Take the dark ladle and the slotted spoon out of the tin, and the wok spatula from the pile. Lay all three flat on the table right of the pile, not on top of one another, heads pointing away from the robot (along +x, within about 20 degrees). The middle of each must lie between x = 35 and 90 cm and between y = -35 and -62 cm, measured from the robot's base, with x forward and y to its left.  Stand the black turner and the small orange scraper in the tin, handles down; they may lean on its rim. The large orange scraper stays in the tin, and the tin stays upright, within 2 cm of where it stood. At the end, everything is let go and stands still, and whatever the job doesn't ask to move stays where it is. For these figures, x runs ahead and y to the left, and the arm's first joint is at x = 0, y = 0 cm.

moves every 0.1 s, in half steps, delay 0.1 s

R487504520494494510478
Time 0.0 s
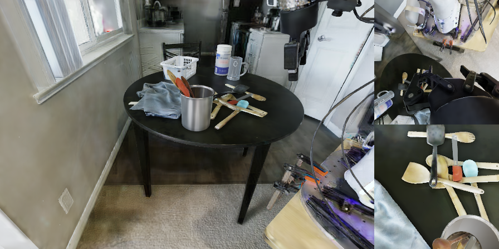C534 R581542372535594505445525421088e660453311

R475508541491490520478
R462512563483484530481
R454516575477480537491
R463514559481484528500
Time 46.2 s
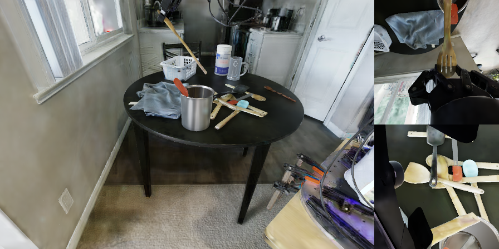C534 R481516440448585511479500402059e609460359

R561534528496508492490
R569540534496510492490
R557530527496508494490
R559532529496508494490
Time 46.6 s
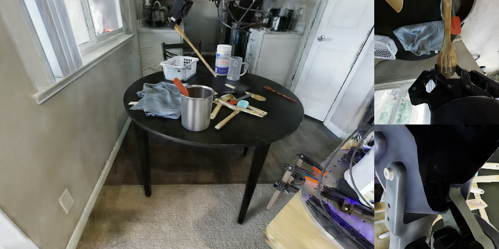C534 R492523446454588511474498403059e611459359

R561532530496508492490
R569538534496510492490
R553528529498508494490
R555530529498508494490
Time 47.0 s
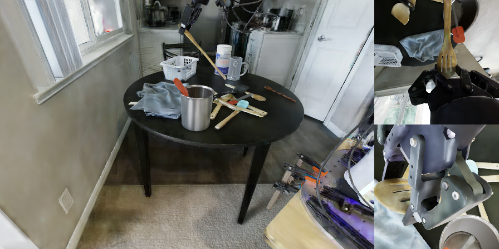C534 R500528451457590511470497405059e613458360

R557532531498508492490
R567536536496510492490
R553528529496508494490
R555528531496508494490
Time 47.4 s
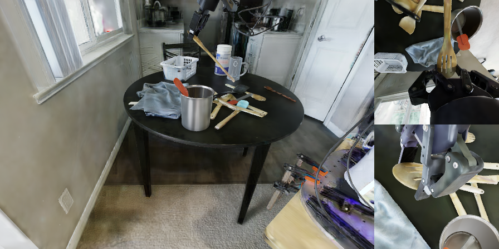C534 R509534456462592511465496406059e614458361

R557530533498508492490
R563536538498508492490
R549528531498508494490
R551530533496508494490
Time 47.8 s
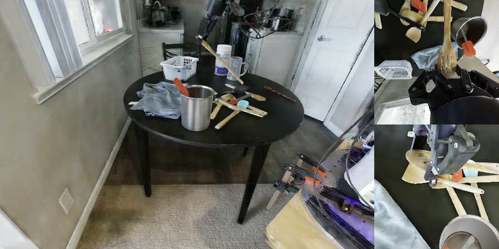C534 R519539461467594510460496408059e616458362

R553534535496508492490
R561540542496508492490
R545532537498506494490
R547536541498508494490
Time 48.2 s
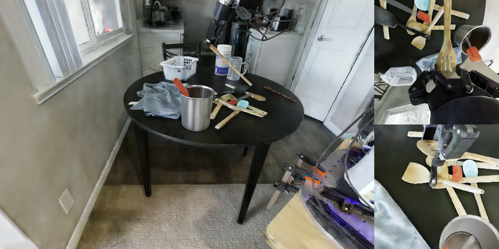C534 R530544466471595509455495411059e617458364

R547540543498508492490
R555544549498508490490
R543536543498506492490
R545538545498508492490
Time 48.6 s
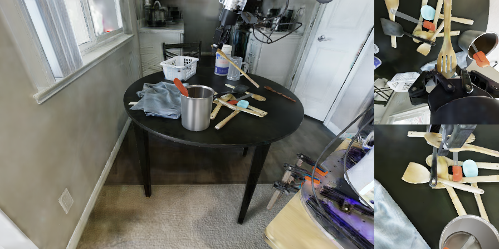C534 R538549470475597508451495413059e617459366

R547540547498508492490
R553544551498508492490
R541536545498506494490
R543536547498506492490
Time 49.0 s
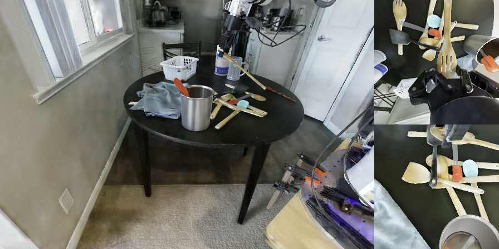C534 R547554475480598507447495415059e617460369

R545538549498506492490
R553542557498508490490
R537534551498506492490
R539536555498506492490
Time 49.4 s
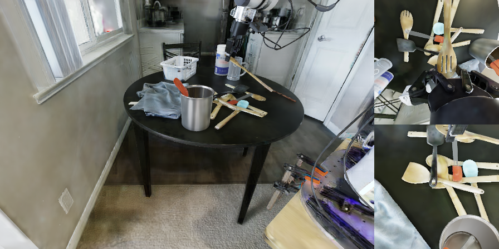C534 R558561480485599505442496418059e617462372

R541536557498506492490
R550542563498508490490
R537534555498506492490
R539536557498506492490
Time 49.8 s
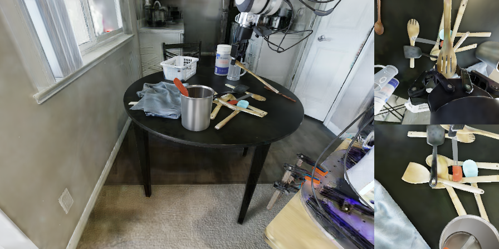C534 R566566484489599504439496421059e617464376

R541538559498508492490
R552542565498508490490
R539534557500506492490
R541538559498506492490
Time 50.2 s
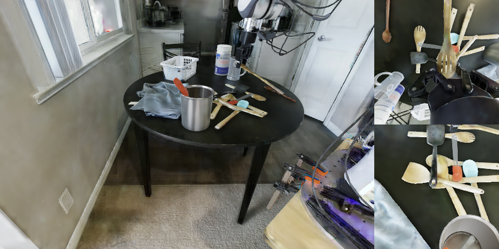C534 R576572490494600502435497424059e616467381

R544540561498508490490
R552544565498508490490
R538536559498506492490
R540540559498506492490
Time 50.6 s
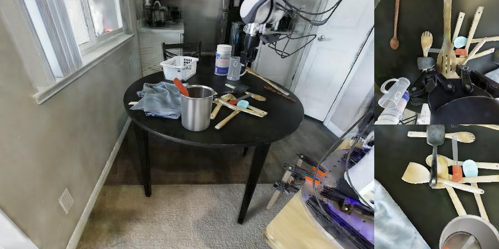C534 R585577495498600500431499428059e616471385

R544540561498508490490
R552546567498508490490
R540538559498506492490
R542542561498506492490
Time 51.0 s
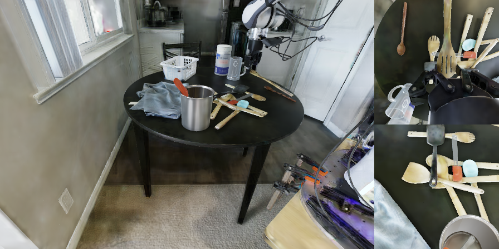C534 R593581500502600497428500430059e616476390

R546544563498508490490
R552548567498508488490
R540540559500506490490
R542544561500506492490
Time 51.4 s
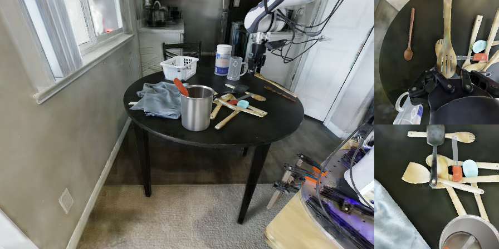C534 R604587506507600495425502434059e617482396

R544544561498508490490
R554548565498508490490
R540542559498506492490
R540550559498506492490
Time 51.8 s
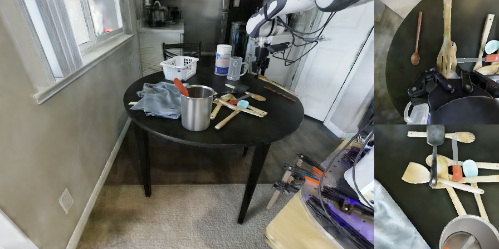C534 R613592511511599492422503438059e619490402

R542556561498506490490
R533554557500504492490
R523564551500502494490
R511570542502502496490
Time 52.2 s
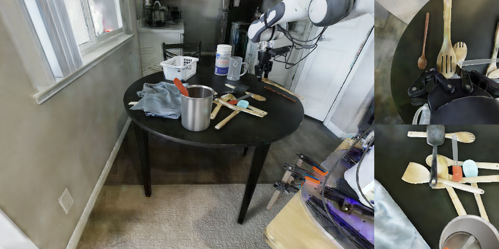C534 R620599515514598489419505441058e621498407

R503568534
R495554528
R489546528
R485540528
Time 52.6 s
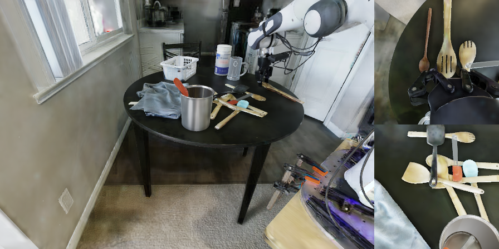C534 R622606516516598488419506442058e622504410

R485538526
R485536524
R485534524
R485534526506498502490
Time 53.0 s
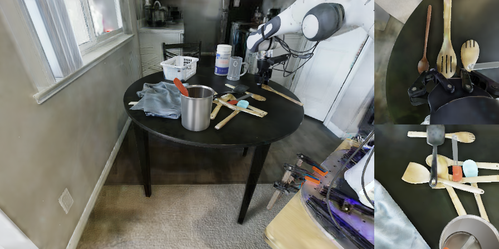C534 R623609516516598487419506442058e622507410

R483536528506498502490
R483538528506498504490
R483536526506498504490
R485530526506498504490
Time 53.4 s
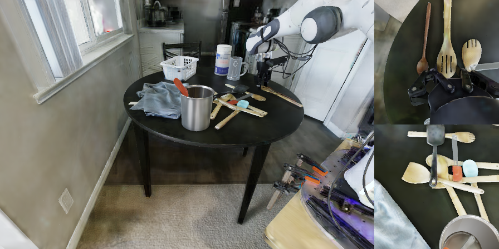C534 R623612516517598487419506442058e622509411

R483522526506498504490
R483518526508498504518
R481516526506498504518
R483516524506496504518
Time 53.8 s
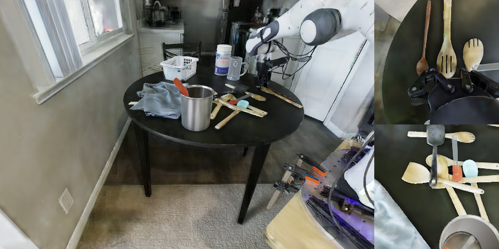C534 R622613517517598487419507442065e622510411

R485516520506498504511
R490514516
R496510508
R498504504
